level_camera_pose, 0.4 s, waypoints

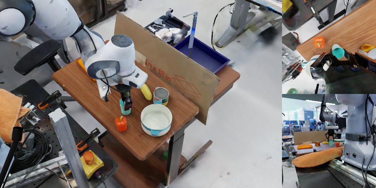R -64 1114 832, 0 100 0, -27 0 96, 49. Camera 1175, 0 78 62, 100 0 0
R484779458500600500473500596049

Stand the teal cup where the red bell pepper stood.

R486779459500600500474500596009
